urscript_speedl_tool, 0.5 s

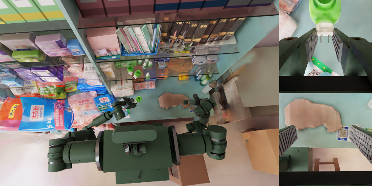R 386 1132 334, -3 95 31, 100 0 10, 85. L -66 1273 367, 34 89 29, 66 0 -76, 26. Camera 1397, -2 94 34, 100 2 0

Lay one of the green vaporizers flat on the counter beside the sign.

speedl(in_tool([0.000, 0.000, 0.000, 0.00, 0.00, 0.00]), a=5) # right
rq_move(0) # right
speedl(in_tool([-0.121, 0.136, 0.118, -0.17, 0.04, 0.32]), a=5) # left
rq_move(198) # left
